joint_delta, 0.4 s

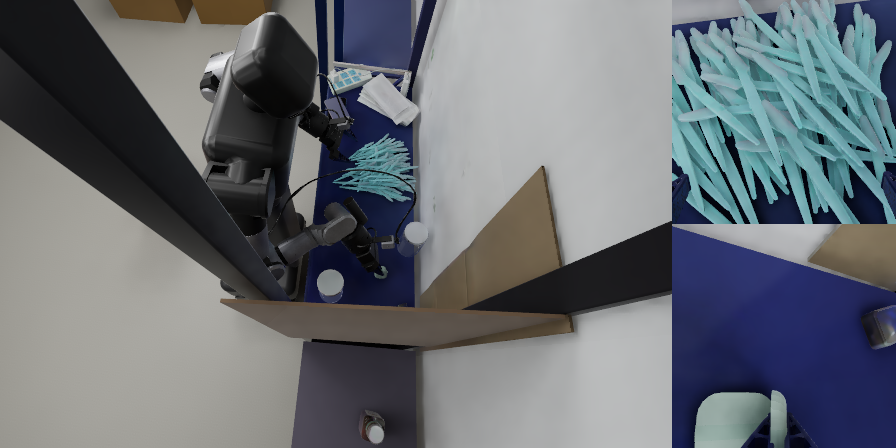R joints -6 -18 32 -110 27 81 -62, 374 -243 42, 62 -34 -71, 4 -89 45, 7. L joints 50 18 -12 -142 10 28 93, 239 217 113, 80 -13 -58, -15 -99 0, 103. Camera 235 -549 1176, -3 39 -92, 100 8 0

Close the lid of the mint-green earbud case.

R449515580577576558541517
